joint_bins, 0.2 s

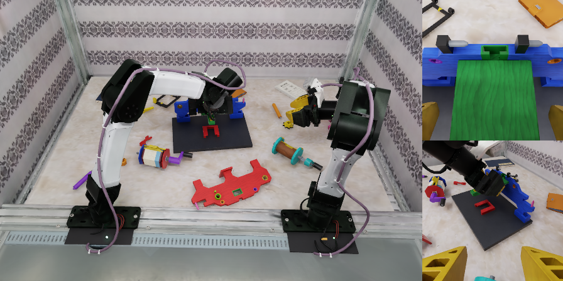R joints -22 79 51 -54 -73 -82, 275 -243 190, 40 87 -30, 91 -42 0, 44. L joints -50 114 86 -33 -36 -46, 384 11 110, 70 9 -70, 12 -99 -1, 92. Camera -534 -14 820, 73 2 -69, 2 -100 0

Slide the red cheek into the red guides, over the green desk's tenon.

128 128 128 128 128 128 121 128 127 128 126 129 127 255
